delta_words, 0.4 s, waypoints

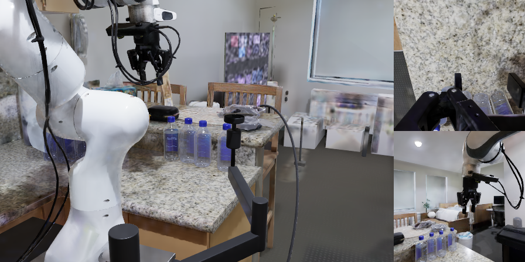R -134 137 1082, 7 99 9, -87 2 50, 56. Camera 500, 0 26 97, 100 0 0

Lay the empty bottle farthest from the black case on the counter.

R right 146 down 73 away 90 tipaway 23 ccw 1 tipright 12 close 1
